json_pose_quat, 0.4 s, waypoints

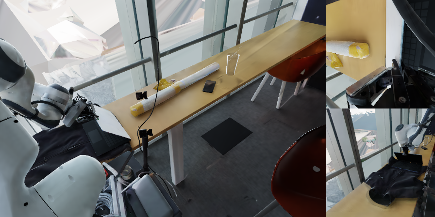R 582 -218 156, -1 -59 -80, 1 80 -59, 6. Camera -299 -121 863, 65 -39 -66, -57 -82 -7
{"arm": {"position": [0.582, -0.218, 0.156], "rotation": [0.003, -0.006, -0.950, 0.313], "gripper": 0.006}}

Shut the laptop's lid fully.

{"arm": {"position": [0.572, -0.238, 0.186], "rotation": [0.000, 0.007, -0.987, 0.159], "gripper": 0.000}}
